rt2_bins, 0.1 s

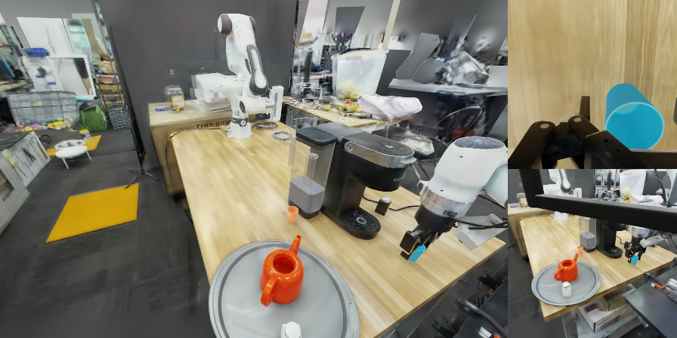R 341 78 29, -1 0 -100, 6 100 0, 72. Camera 204 675 531, 77 -40 -50, -45 -89 1

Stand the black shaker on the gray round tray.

0 128 127 133 127 128 128 49
